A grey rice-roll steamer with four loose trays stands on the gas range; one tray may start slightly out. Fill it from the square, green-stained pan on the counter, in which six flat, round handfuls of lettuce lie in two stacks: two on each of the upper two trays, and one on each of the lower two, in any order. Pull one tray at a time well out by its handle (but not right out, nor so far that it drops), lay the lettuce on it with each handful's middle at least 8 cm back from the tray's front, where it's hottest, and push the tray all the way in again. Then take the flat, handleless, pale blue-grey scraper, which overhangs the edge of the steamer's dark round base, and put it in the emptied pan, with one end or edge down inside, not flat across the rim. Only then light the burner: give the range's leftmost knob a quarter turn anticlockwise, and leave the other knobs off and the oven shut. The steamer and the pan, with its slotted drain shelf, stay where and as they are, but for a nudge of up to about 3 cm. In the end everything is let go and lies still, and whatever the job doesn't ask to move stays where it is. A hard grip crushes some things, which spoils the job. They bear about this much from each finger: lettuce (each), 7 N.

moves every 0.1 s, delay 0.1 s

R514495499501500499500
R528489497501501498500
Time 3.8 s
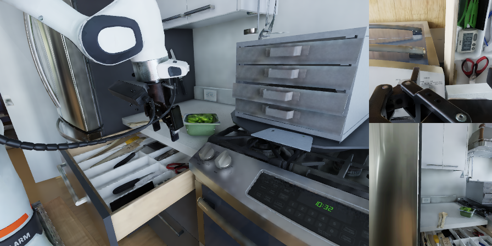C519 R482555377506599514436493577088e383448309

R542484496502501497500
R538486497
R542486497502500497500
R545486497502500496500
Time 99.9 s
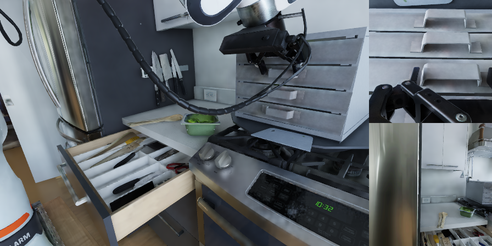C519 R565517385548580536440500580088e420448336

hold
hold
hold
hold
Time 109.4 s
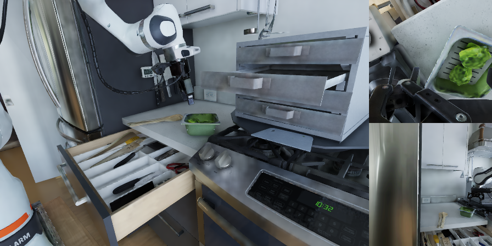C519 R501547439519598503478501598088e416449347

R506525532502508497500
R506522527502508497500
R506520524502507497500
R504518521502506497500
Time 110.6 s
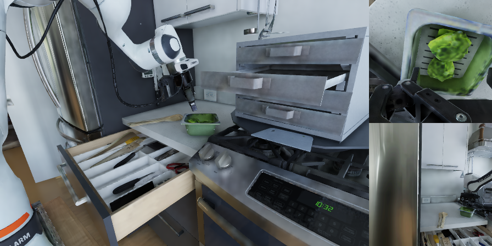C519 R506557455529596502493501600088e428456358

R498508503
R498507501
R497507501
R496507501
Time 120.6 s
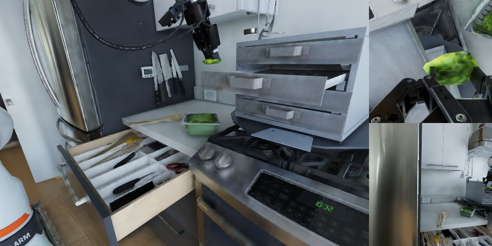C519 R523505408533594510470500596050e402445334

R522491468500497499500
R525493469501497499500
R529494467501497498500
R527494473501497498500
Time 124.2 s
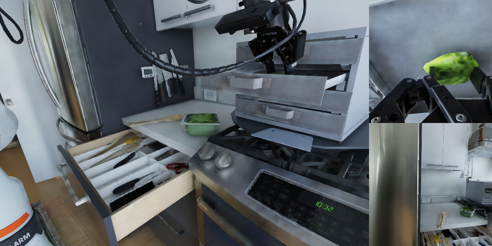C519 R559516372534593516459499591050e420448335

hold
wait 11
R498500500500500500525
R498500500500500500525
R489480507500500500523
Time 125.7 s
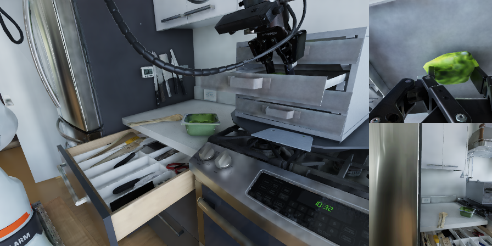C519 R559516372534593516459499591061e419447334

R480460514500501500514
R471461525499502501505
R465469531499504502500
R464483533498505502500
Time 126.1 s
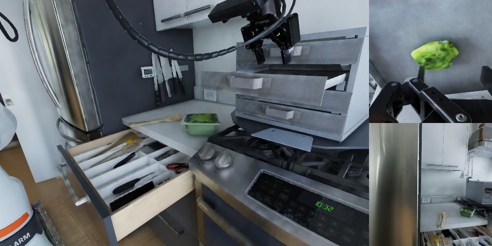C519 R554508378534592518458498591075e416447334

R473495524497505502500
R473502522497506502500
R472504522497506502500
R468503526497506502500
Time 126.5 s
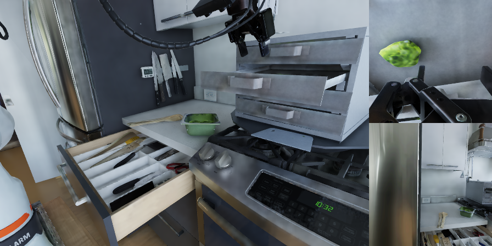C519 R546504390534593517461497592075e412446334

R472502520497505501500
R470501521497505501500
R469501521496506501500
R467501525496507501500
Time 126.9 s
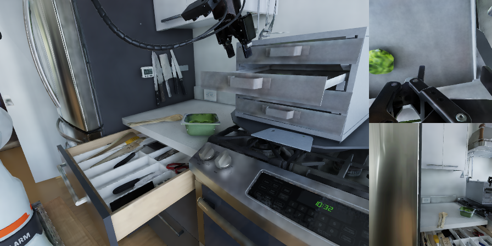C519 R539504398533593516463497593075e410445334

R472501520497506501500
R473503521497506501500
R473505521497506501500
R471507525497507501500
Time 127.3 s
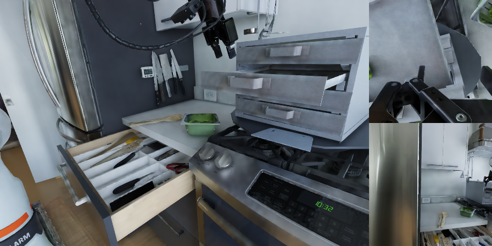C519 R530504409533593514467497594075e407445335

R476506520497506501500
R478511521496506501500
R480515522496507501500
R480520527496507501500
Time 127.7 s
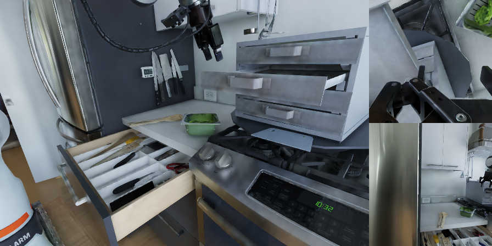C519 R522506418532594513471497596075e407445336

R486518523497506500500
R490524523497506500500
R494529523497507500500
R496534527498507500500
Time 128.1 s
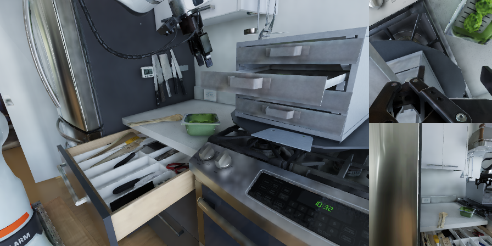C519 R517511426531595510474498597075e408446339

R499529523498506500500
R502532523498506499500
R505534522499506499500
R507538524499506499500
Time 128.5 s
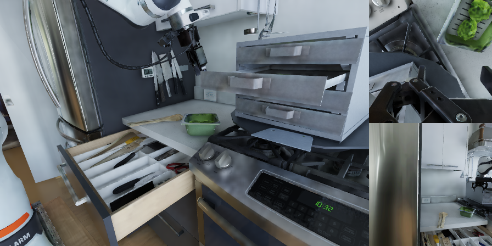C519 R514521433530595508479499598075e412447342

R507533520499505499500
R509535520499505499500
R510537521499505499500
R511540523499505499500
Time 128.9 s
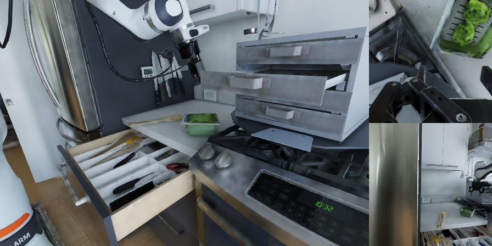C519 R515531438529596506482499598075e416449347

R511533520499505499500
R511534521499505499500
R512536522499505499500
R512538524499505499500
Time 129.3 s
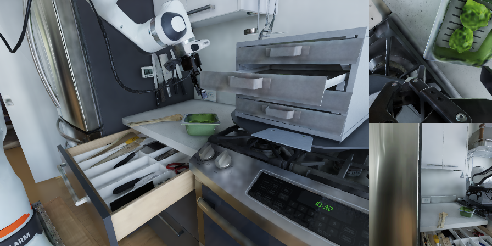C519 R515543444528596505486499599075e422452352

R512534521500504499500
R512531520500504498500
R512526517500504498500
R511522515499504498500
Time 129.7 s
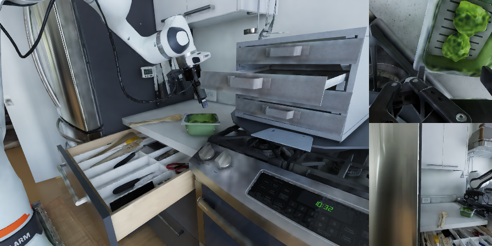C519 R516552448528596504489499599075e427455356

R510519514499504498500
R510516512499503498500
R510514510500503498500
R510512509500503498500
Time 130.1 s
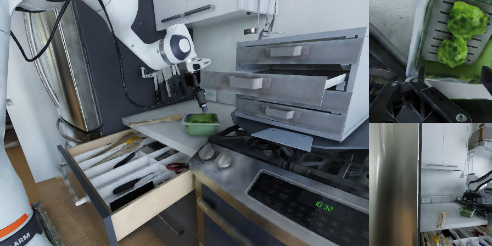C519 R517558451527596503491499600075e430458360

R510511508500503498500
R509510508499502498500
R509510508
R509509507
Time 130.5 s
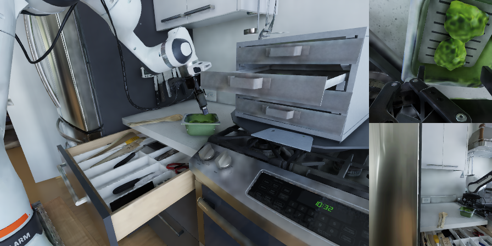C519 R517561452527596503492499600075e431459361

R508507506
R508504504500502498500
R508503503500502498500
R508502503500502498500
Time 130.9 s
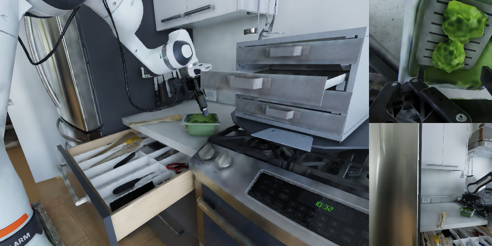C519 R518562453527596503492499600075e432460362

R507502503
R506502503
R504502502
R502501502
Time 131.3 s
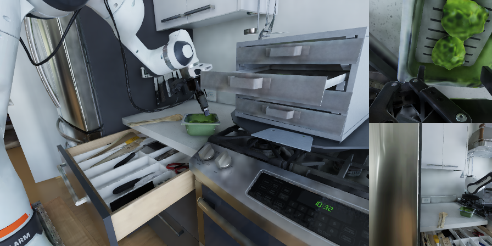C519 R519563454529596502493499600075e433461362

hold
hold
hold
hold
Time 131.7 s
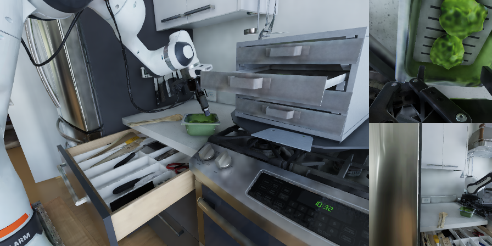C519 R520563454529596502493499600075e433462363

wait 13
R500508498
R501515497
R501521497
R502523499
R502521501
R502518502
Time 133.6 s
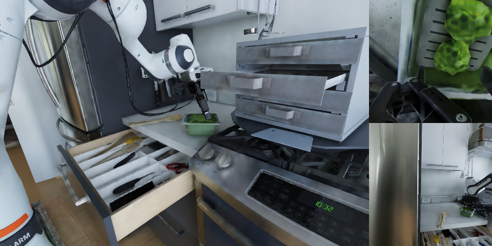C519 R520568453528596501493501600075e434462364

R502515502
R502514502
R502514502
R502513502
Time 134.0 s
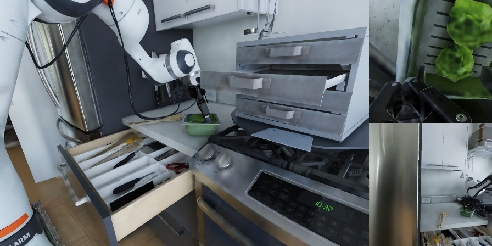C519 R520571453528596501493501600075e435463364

R502510502
R502508503
R501505503
R501504503
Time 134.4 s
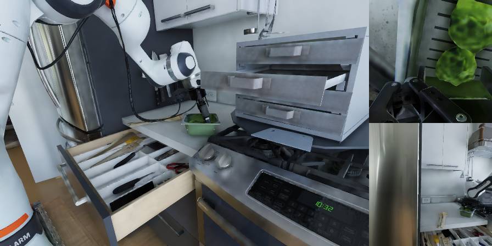C519 R520573453528596501493501600075e435464365

R501504503
R501504502
R501504502
R501503501
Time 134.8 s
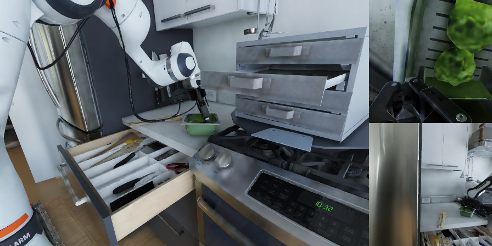C519 R520573453529596502493500600075e435464365

R501502500
hold
hold
hold
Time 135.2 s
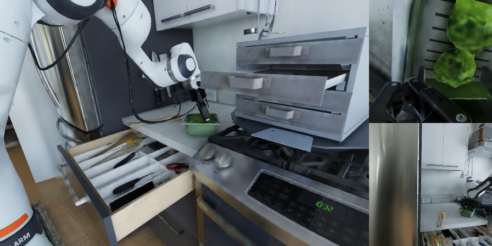C519 R521574453529596502493499600075e436464365

hold
R500499500500500500475
R500499500500500500475
R500499500500500500477
R500499500500500500487
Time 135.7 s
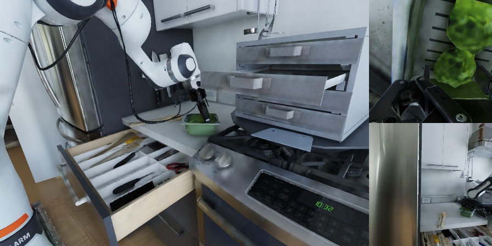C519 R521574453529596502493499600054e436464365

hold
R499499500
R499475500
R499451500
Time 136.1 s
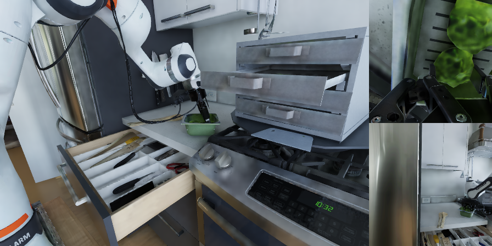C519 R521573453529596503493499600050e435464365

R499453499
R496463498
R493481498499499503500
R492495498498499503500
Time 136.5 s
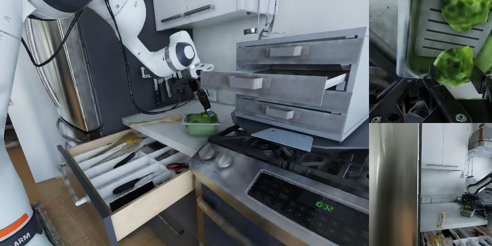C519 R522561454532595503495498600050e433461363

R493501498498498504500
R493501499498498503500
R495500500499499503500
R497499500
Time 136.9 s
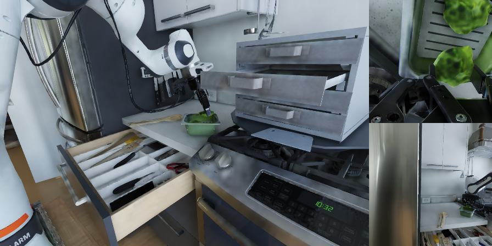C519 R521562453530595502494500600050e432461363

R500498501
R501498501
R501498501
hold
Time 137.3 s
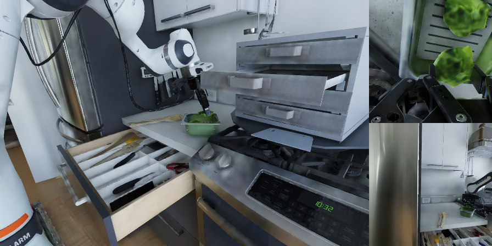C519 R520561453529596502493500600050e432461363

hold
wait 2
R497481489500498499500
R494462478500496499500
R490444467500494498500
